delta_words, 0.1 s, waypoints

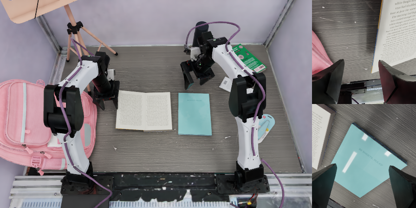R 152 871 596, -38 92 9, 84 29 46, 85. L -224 887 496, 11 99 -2, 99 -11 2, 55. Camera 967, -2 87 49, 100 2 0

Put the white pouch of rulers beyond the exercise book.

R right 60 up 10 away 20 tipaway 5 ccw 7 tipright 3 open 1 L left 8 up 20 near 6 tipleft 2 open 32
